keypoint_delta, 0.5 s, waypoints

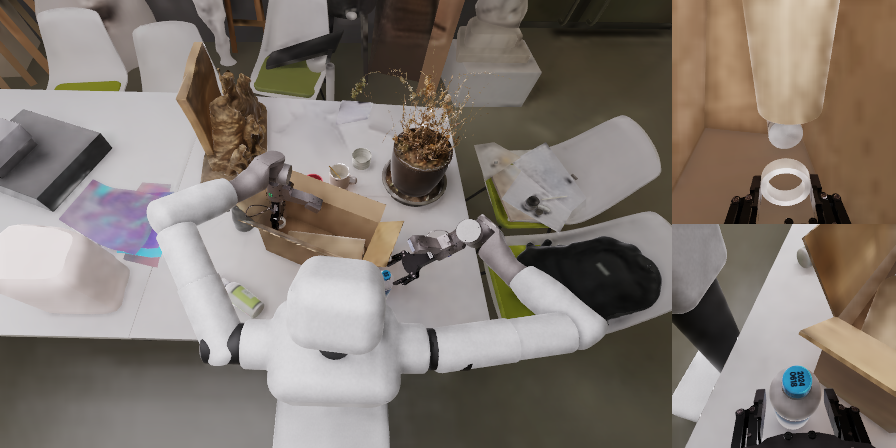R 190 1007 400, -76 62 -22, -27 2 96, 55. L -188 1056 610, -10 99 -9, -20 -11 -97, 44. Camera 1215, 1 87 49, 100 -1 0

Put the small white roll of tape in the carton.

R500500500501500496499500504 L496557500503501525485495439
